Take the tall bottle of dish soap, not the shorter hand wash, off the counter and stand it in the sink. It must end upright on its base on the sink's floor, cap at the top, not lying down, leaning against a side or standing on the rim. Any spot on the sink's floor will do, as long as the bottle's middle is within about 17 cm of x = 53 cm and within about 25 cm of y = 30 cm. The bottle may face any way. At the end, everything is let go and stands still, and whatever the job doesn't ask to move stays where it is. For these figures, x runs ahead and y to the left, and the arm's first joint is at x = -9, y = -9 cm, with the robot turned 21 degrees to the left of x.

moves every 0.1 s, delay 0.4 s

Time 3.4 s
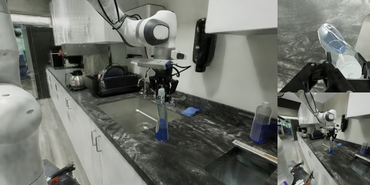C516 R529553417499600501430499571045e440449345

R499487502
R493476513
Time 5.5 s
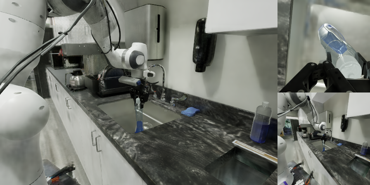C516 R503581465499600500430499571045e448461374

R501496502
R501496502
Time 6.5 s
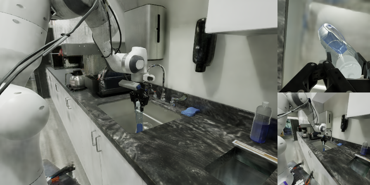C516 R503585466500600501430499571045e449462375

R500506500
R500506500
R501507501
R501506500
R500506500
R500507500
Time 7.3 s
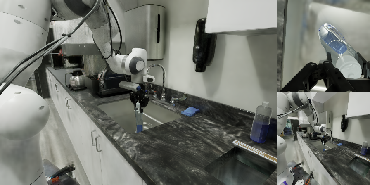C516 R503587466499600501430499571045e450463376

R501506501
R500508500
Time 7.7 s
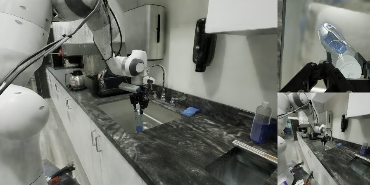C516 R503589465499600501430499571045e450463377

hold
hold
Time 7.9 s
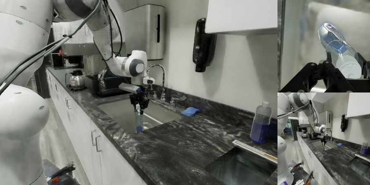C516 R503589466499600501430499571045e450463377

hold
hold
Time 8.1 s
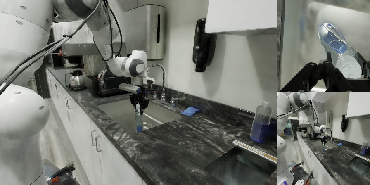C516 R503589466499600501430499571045e450463377

R500500500500500500540
R500500500500500500540
R500500500500500500540
R500501500500500500535
R500496500500500500527
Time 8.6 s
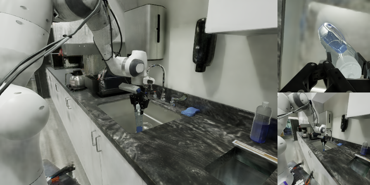C516 R503589466499600501430499571045e450463377

R500490500500500500518
R500474500500500500510
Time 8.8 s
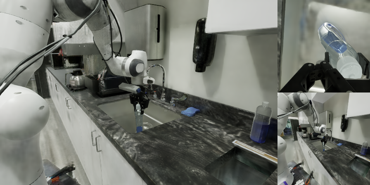C516 R503589466499600501430499571052e450463377

R500462499
R500457499
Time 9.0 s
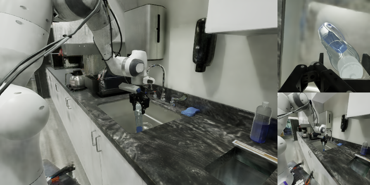C516 R503589466500600501430499571073e450463377

R500460499
R500469499
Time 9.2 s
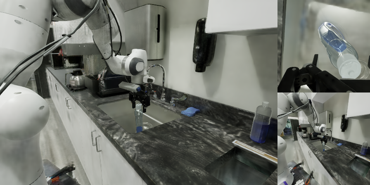C516 R503586466500600501430499571087e449462375

R500475499
R500488499
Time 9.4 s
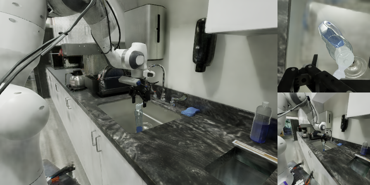C516 R503579466500600502430499571087e448460373

R501497500
R501503500
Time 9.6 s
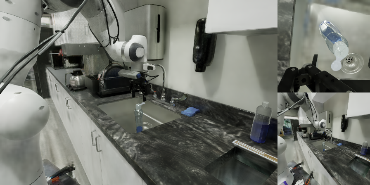C516 R503569466500600502430499571087e446458370

hold
hold
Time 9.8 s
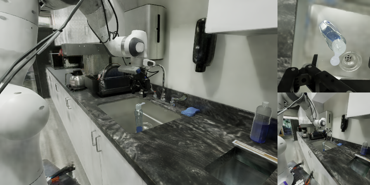C516 R503565466499600502430499571087e445457368

hold
hold
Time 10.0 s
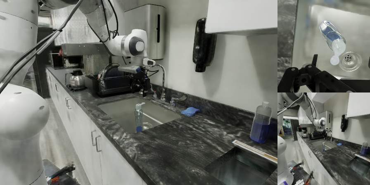C516 R502564466499600501430499571087e445457368

hold
hold
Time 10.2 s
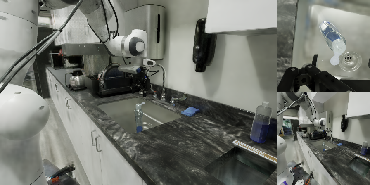C516 R503564466499600501430499571087e445457368

hold
hold
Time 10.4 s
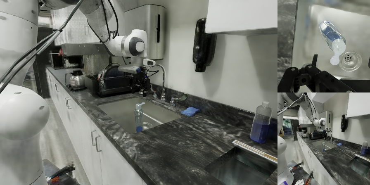C516 R503564466499600501430499571087e445457368

hold
hold
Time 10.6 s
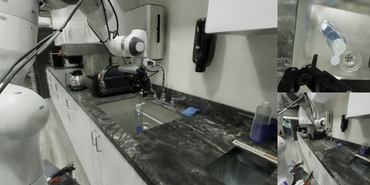C516 R503564466500600501430499571087e445457368

hold
hold
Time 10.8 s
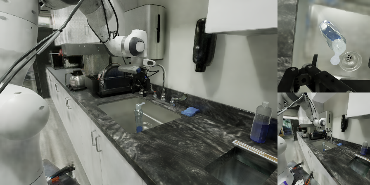C516 R503564466500600501430499571087e445457368

hold
hold
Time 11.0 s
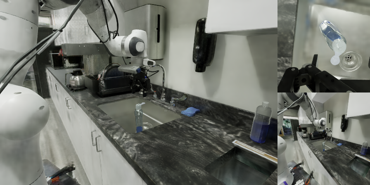C516 R503564466500600501430499571087e445457368

done
